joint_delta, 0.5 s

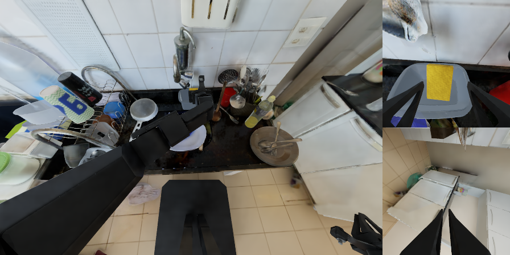R joints 66 67 33 -85 45 -73 54, 134 -551 101, 82 -45 -35, 40 0 92, 11. L joints 42 6 -61 58 41 58 -17, 718 -21 124, 89 9 -44, 11 -99 2, 86. Torso joints 12. Base. Camera 218 27 570, 50 0 -86, 0 -100 0

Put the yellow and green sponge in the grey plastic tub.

R500500500500500500500501 L475388360780409636321501 B500500500
